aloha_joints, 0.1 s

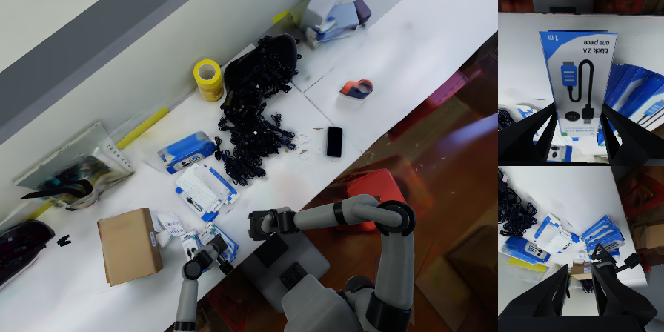R joints -96 47 -103 -118 -85 -27 -12, 339 -32 258, 30 36 -88, -76 65 0, 39. L joints -42 54 -61 -107 -54 -43 -62, 360 148 108, 0 0 -100, 1 100 0, 61. Camera 392 -71 1295, 11 -10 -99, -66 -75 0
[-0.739, 0.945, -1.065, -1.864, -0.938, -0.758, -1.090, 0.68, -1.677, 0.823, -1.806, -2.068, -1.485, -0.479, -0.201, 0.43]

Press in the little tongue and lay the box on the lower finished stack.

[-0.736, 0.944, -1.063, -1.859, -0.938, -0.760, -1.082, 0.51, -1.677, 0.823, -1.806, -2.068, -1.485, -0.479, -0.201, 0.44]
